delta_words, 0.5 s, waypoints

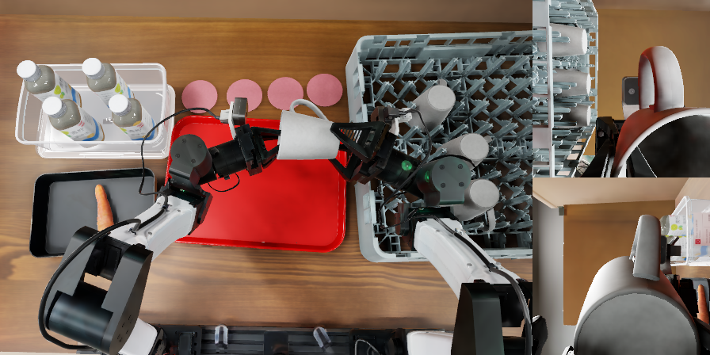R 100 627 217, -91 -7 42, -8 100 -2, 87. L 27 668 235, 94 0 34, -1 -100 4, 9. Camera 880, -2 97 23, 100 2 0

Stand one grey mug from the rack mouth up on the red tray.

R right 63 down 13 away 10 tipnear 3 cw 2 tipright 10 open 1 L left 36 down 17 away 10 tipaway 3 cw 3 tipleft 21 close 9
